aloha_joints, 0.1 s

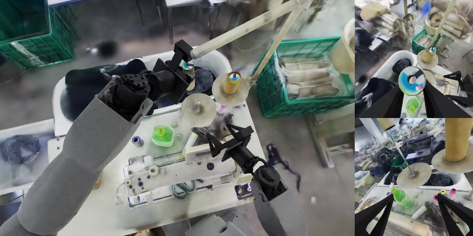R joints 42 9 -7 142 -15 -32 3, 364 -237 337, 93 2 -36, -10 -95 -31, 89. L joints 66 24 -69 -102 65 54 12, 532 -208 516, 11 -77 -63, -98 -18 4, 34. Camera 329 -40 1041, 21 -14 -97, -55 -83 0
[1.158, 0.425, -1.200, -1.787, 1.133, 0.936, 0.209, 0.38, 0.736, 0.161, -0.124, 2.471, -0.258, -0.558, 0.059, 0.99]

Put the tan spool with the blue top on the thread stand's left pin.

[1.159, 0.437, -1.202, -1.848, 1.202, 0.950, 0.115, 0.30, 0.741, 0.162, -0.118, 2.468, -0.255, -0.550, 0.059, 0.99]
